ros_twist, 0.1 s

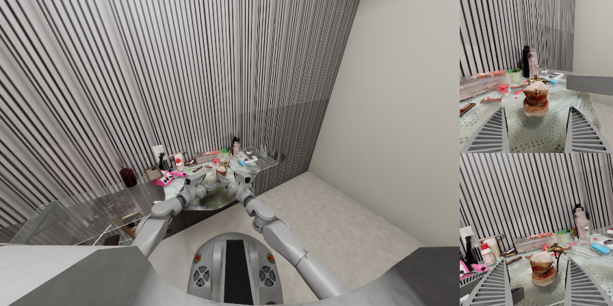R 360 44 105, 90 43 -11, 39 -89 -24, 99. L 371 136 62, 86 -47 -20, -48 -88 0, 104. Base. Camera -234 25 594, 86 0 -50, 0 -100 0

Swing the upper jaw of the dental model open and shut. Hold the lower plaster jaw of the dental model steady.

right_twist: {linear: {x: -0.002, y: -0.007, z: -0.008}, angular: {x: 0.00, y: 0.00, z: 0.00}}
right_gripper: {position: 0.100}
left_twist: {linear: {x: -0.002, y: 0.002, z: -0.005}, angular: {x: 0.00, y: 0.03, z: 0.01}}
left_gripper: {position: 0.105}
cmd_vel: {linear: {x: 0.000, y: 0.000}, angular: {z: 0.00}}
